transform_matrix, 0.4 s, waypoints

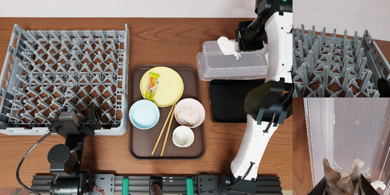R 497 -315 157, 20 -1 -98, -97 -13 -19, 30. L 245 259 165, 99 3 -12, 5 -99 11, 92. Camera 63 33 793, 33 0 -94, 1 -100 0
right matrix: 0.129 -0.972 0.196 0.497 -0.991 -0.134 -0.011 -0.315 0.037 -0.193 -0.980 0.157; gripper: 0.030
left matrix: 0.119 0.046 0.992 0.245 0.111 -0.993 0.033 0.259 0.987 0.106 -0.124 0.165; gripper: 0.092

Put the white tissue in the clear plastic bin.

right matrix: 0.061 -0.997 0.040 0.501 -0.998 -0.061 -0.001 -0.326 0.003 -0.040 -0.999 0.063; gripper: 0.006
left matrix: 0.119 0.046 0.992 0.245 0.111 -0.993 0.033 0.259 0.987 0.106 -0.123 0.165
